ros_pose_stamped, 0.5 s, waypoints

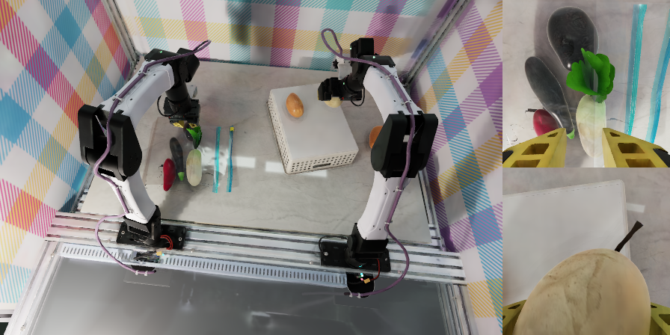R 492 -223 143, 40 19 -89, 21 -97 -11, 70. L 321 238 147, 3 0 -100, 7 -100 0, 25. Camera -185 3 860, 47 3 -88, 10 -100 2
right_pose: {position: {x: 0.4916, y: -0.2233, z: 0.1429}, orientation: {x: -0.969, y: -0.093, z: -0.217, w: 0.079}}
right_gripper: {position: 0.0704}
left_pose: {position: {x: 0.3210, y: 0.2375, z: 0.1466}, orientation: {x: 0.999, y: 0.036, z: 0.016, w: 0.001}}
left_gripper: {position: 0.0249}

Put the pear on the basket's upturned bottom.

right_pose: {position: {x: 0.4923, y: -0.2091, z: 0.1282}, orientation: {x: -0.961, y: -0.119, z: -0.233, w: 0.091}}
right_gripper: {position: 0.0296}
left_pose: {position: {x: 0.3210, y: 0.2373, z: 0.1466}, orientation: {x: 0.999, y: 0.037, z: 0.016, w: 0.001}}
left_gripper: {position: 0.0240}
